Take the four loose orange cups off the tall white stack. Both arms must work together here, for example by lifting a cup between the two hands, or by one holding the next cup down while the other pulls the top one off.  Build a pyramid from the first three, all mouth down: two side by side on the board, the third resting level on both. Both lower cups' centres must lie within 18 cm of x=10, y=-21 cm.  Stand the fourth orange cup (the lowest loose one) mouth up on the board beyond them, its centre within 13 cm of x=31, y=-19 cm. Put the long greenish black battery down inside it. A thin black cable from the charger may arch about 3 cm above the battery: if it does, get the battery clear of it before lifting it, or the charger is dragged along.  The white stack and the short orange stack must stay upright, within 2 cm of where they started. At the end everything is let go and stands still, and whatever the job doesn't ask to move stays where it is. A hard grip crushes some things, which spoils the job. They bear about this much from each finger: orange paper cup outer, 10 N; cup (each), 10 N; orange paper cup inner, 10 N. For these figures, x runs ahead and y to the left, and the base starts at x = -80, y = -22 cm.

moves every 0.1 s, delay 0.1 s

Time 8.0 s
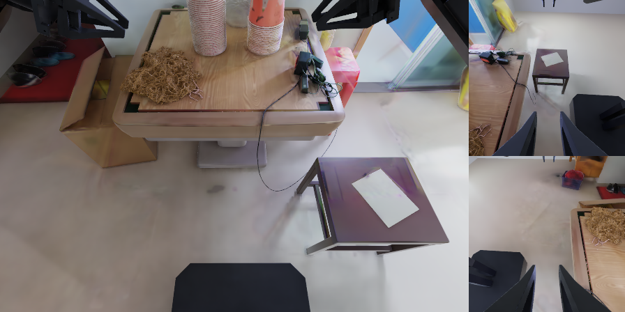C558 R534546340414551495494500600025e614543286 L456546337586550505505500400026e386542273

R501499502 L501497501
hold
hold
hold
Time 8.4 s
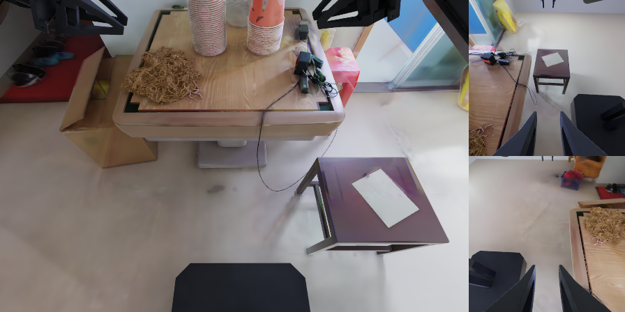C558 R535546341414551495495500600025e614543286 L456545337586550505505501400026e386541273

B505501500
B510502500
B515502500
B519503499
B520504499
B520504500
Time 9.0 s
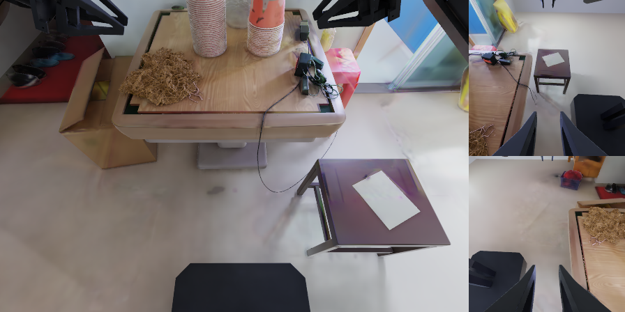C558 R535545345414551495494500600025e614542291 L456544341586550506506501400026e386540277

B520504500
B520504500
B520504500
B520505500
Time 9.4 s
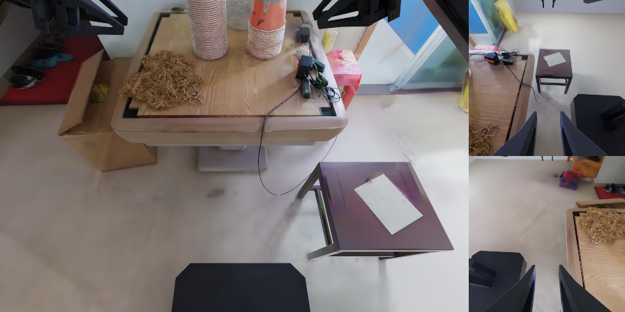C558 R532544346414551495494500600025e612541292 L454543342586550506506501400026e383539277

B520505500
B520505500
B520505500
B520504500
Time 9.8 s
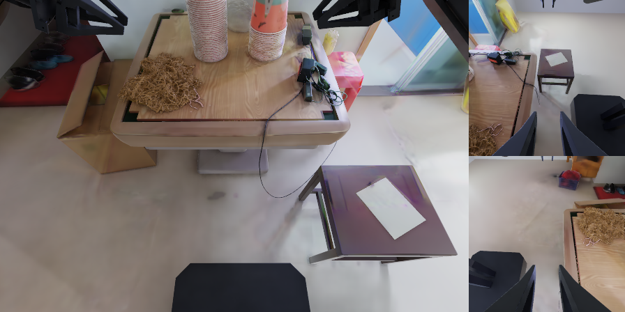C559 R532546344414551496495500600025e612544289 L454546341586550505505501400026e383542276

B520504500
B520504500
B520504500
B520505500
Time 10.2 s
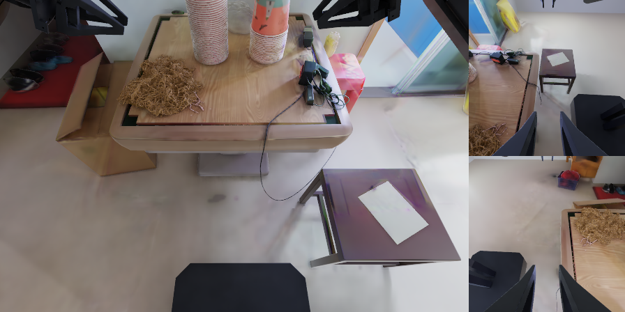C559 R533546346414551495494500600025e612543292 L454545342586550506506501400026e384541277

B520505500
B520505500
B520504500
B520504500
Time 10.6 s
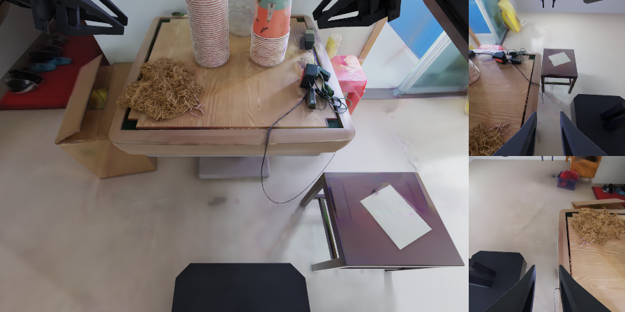C559 R534545344414551495494500600025e614543290 L456545341586550505506501400026e385541276

B520504500
B520504500
B520505500
B520505500
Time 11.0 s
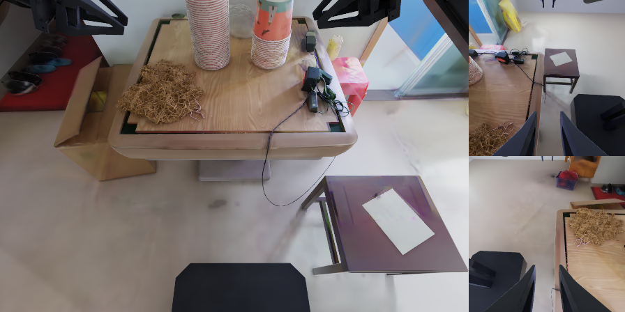C558 R534546348414551494493500600025e614544294 L456546343586550506507501400026e386542278

B520505500
B520504500
B520504499
B520504500
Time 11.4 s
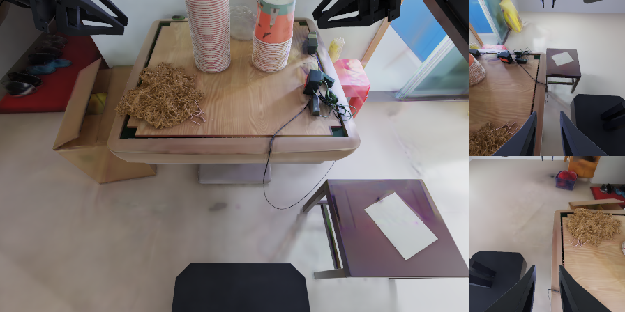C559 R533546346414551495494500600025e613544292 L455546341586550506507501400026e385542276

B520504500
B520504499
B520504500
B520505500
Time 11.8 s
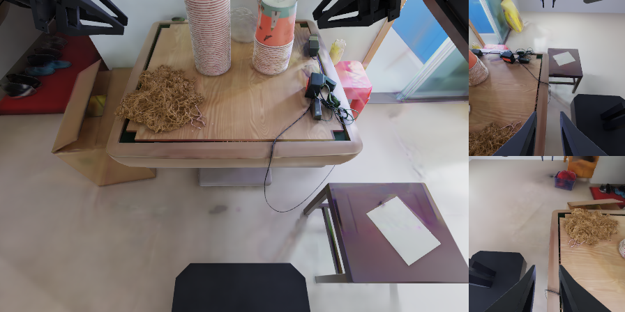C559 R538546344414551496495500600025e617543289 L459545341586550505505501400026e388541276

B521505499
B521505500
B521505500
B520504500
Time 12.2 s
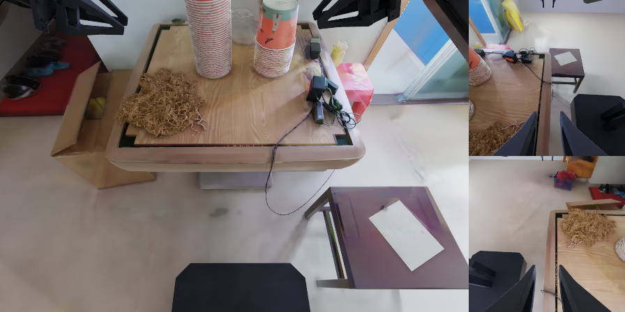C559 R535546346414551494494500600025e615544292 L456546341586550506507501400026e386542276

B520504500
B520504499
B520504500
B520505500
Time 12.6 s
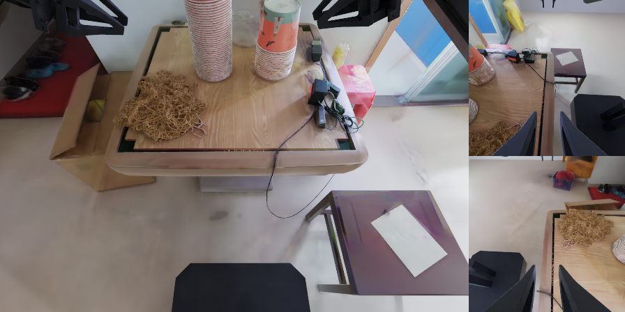C558 R535543343414551495494500600025e615540289 L457542339586550506506501400026e386538274

B520505500
B520505500
B520504500
B520504500
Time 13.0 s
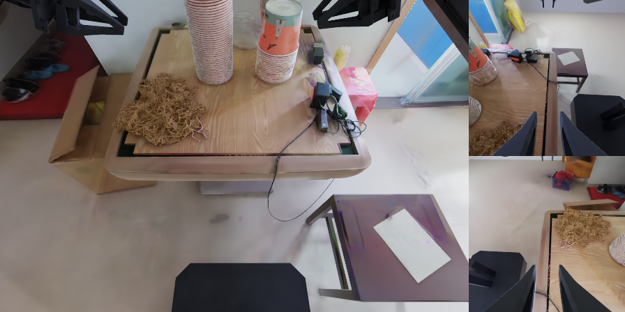C559 R530546346414551495494500600025e610543292 L452545341586550506507501400026e382541276

B520504500
B520504500
B520505500
B520505500
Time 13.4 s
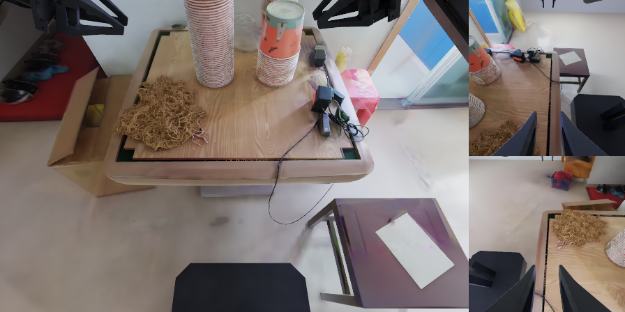C559 R534546343414551496495500600025e613543288 L456545340586550505505501400026e385541276

B520505500
B520504500
B520504499
B520504500
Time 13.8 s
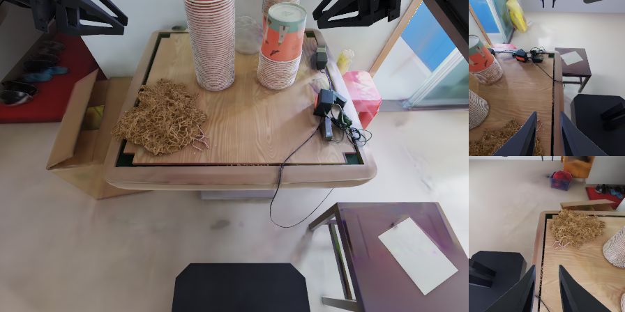C559 R529549344414551495494500600025e609546290 L451548340586550506506501400026e381544275

B520504500
B520505500
B520505500
B520505500
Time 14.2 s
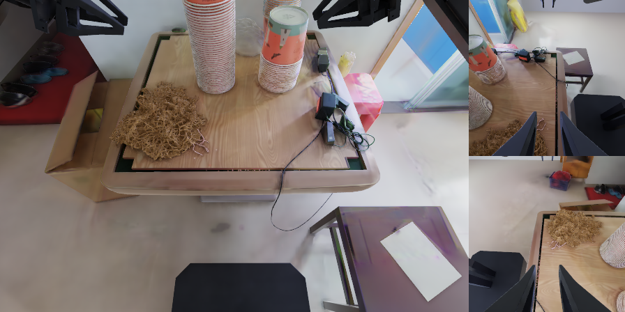C559 R533546344414551495494500600025e613543290 L455545340586550506507501400026e385541274

B520504499
B520504500
B520504500
B520504500
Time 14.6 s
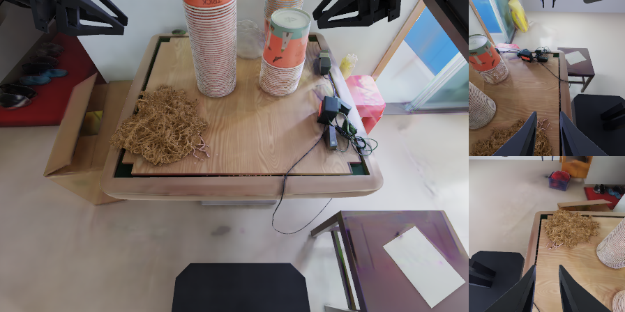C558 R534546341414551495495500600025e613543286 L456545337586550505506501400026e385541273

B520504500
B520505500
B520505500
B520505499
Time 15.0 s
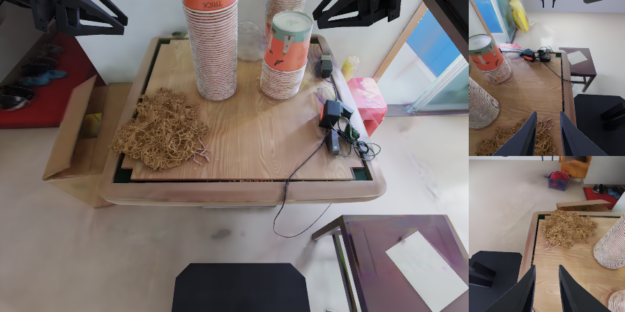C559 R539550345414551495494500600025e619547291 L461549341586550506506501400026e390545276

B520504499
B520504500
B520504500
B520504500
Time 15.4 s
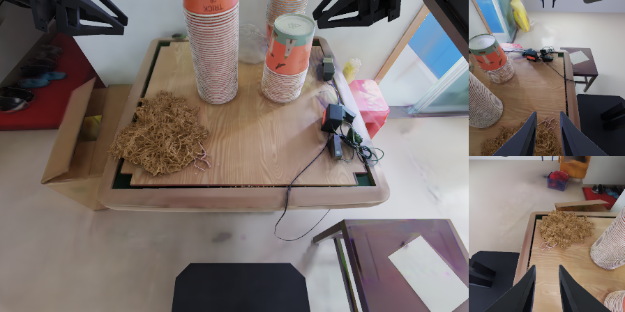C559 R534548345414551495495500600025e613545290 L455547341586550505506501400026e384543277

B520505500
B520505500
B521505500
B521504500
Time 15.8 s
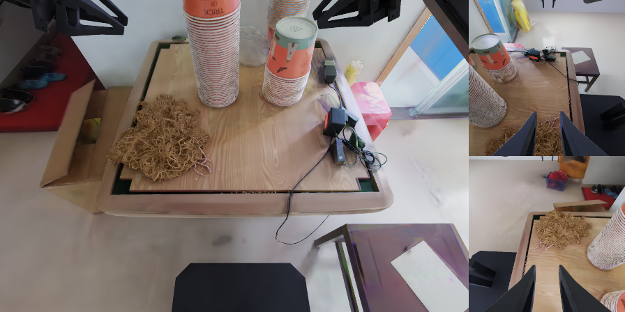C559 R535547343414551495495500600025e614544289 L457547340586550505506501400026e386543275

B521504500
B520504500
B520504500
B520505500
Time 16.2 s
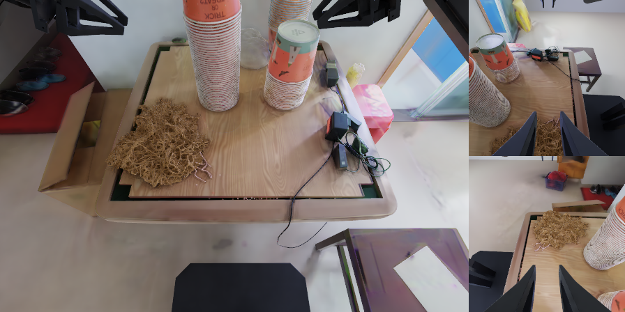C559 R534545346414551495494500600025e614542292 L456544342586550506506501400026e385540277

B520505500
B520505499
B520504499
B520504500
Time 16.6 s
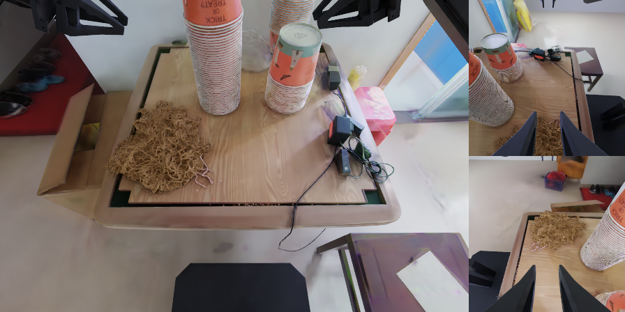C559 R535545344414551496495500600025e615542289 L457545340586550505505501400026e386541276

B520504500
B520504500
B520505500
B520505500
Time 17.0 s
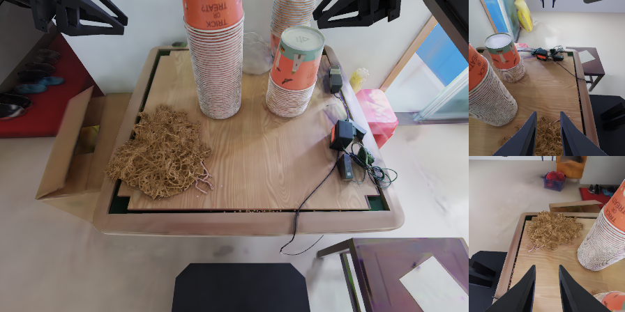C559 R534546346414551495495500600025e614543291 L456545342586550505506501400026e385541277

B520505500
B520504500
B520504499
B520504500
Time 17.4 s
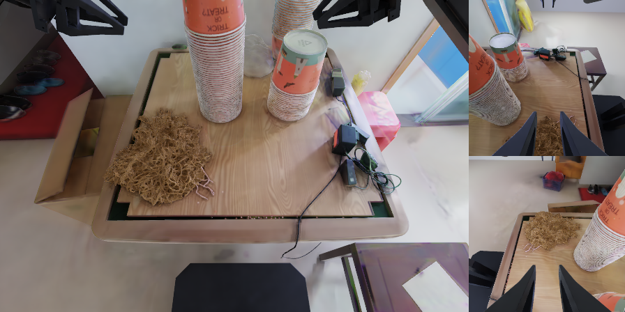C559 R534545344414551496495500600025e613542289 L455545341586550505505501400026e384541276

B520504500
B520505500
B520505500
B520505499
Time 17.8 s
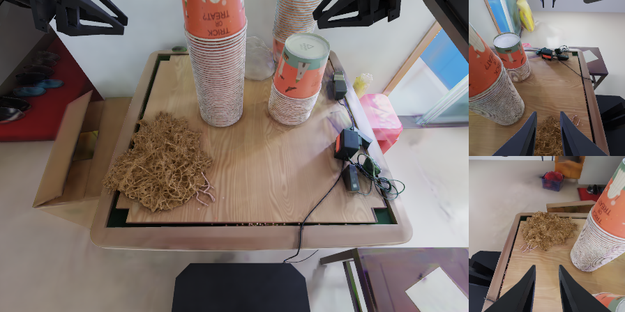C558 R534544345414551496495500600025e613541290 L455543342586550505505501400026e384539278

B520504500
B520504500
B520504500
B520504500
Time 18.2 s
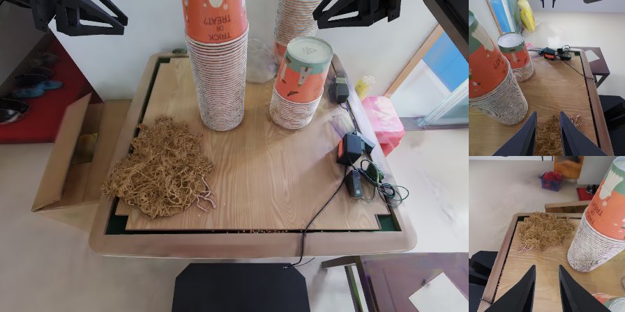C559 R534546345414551495495500600025e613544290 L456546341586550505506501400026e385542277

B520505500
B520505500
B520505499
B520504500
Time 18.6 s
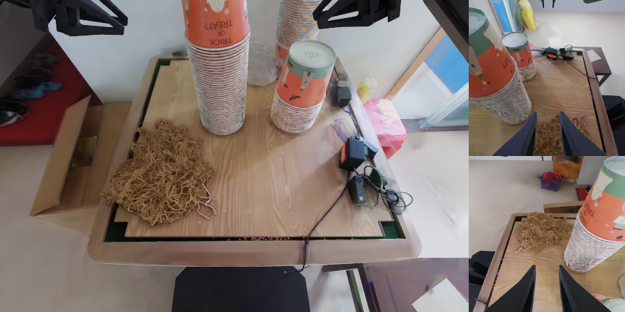C558 R532549350414551495494500600025e612547296 L454549346586550506506501400026e384545280

B520504500
B520504500
B520504500
B520505500
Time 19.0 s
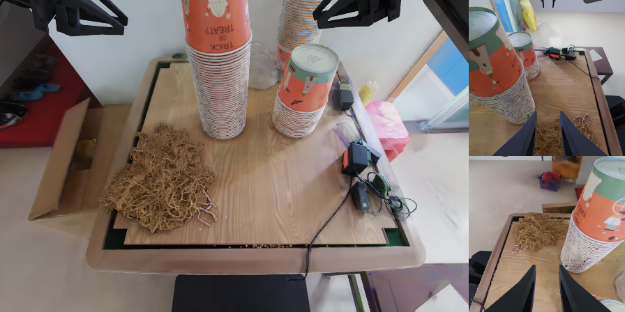C558 R535543345414551496496500600025e614540290 L456542342586550505505501400026e385538278

B520505500
B520505499
B520504500
B520504500
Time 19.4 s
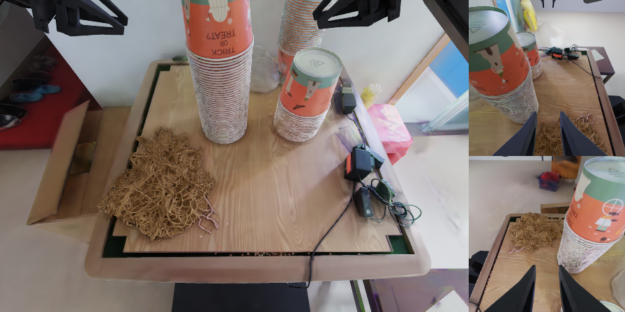C559 R534546345414551495494500600025e614543291 L456545341586550506506501400026e386541276

B520504500
B520504500
B520505500
B521505500
